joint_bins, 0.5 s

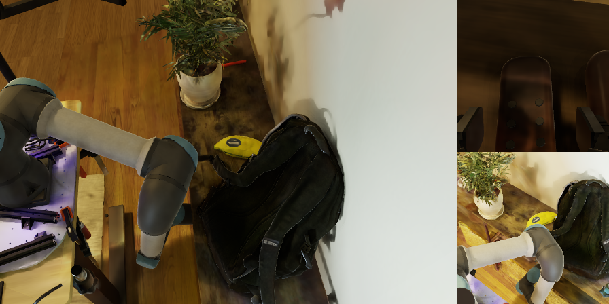R joints -206 17 86 -238 -63 -24, 594 -20 59, 76 12 -63, 16 -99 -1, 55. Camera 469 -583 1333, 11 56 -82, 98 -20 0

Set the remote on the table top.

130 133 120 132 128 128 165
